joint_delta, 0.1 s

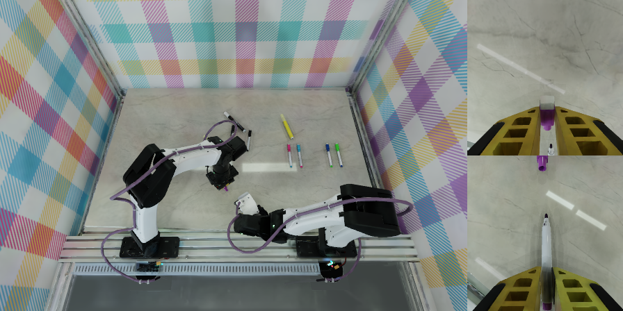R joints 85 83 30 -9 29 43, 112 -31 35, 53 34 -78, 56 -83 2, 8. L joints -47 110 74 -55 3 -80, 226 50 41, -6 -2 -100, 55 -84 -1, 11. Camera -169 1 952, 50 1 -87, 0 -100 -1

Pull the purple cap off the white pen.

R509518481547521505492 L513510494514528515489
